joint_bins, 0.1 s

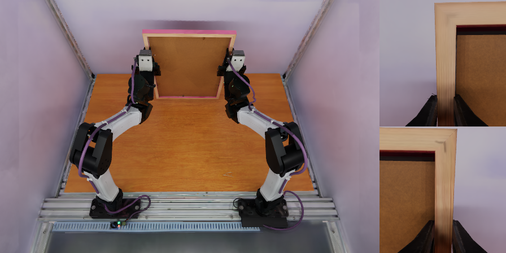R joints 22 102 69 53 21 -7, 516 -158 386, 95 0 32, 1 -100 -1, 15. L joints -22 101 68 53 -21 9, 510 163 392, 95 1 33, 2 -100 -2, 15. Camera -163 4 967, 51 -1 -86, 0 -100 1

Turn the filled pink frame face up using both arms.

128 128 129 127 128 128 0 128 128 128 128 128 128 0
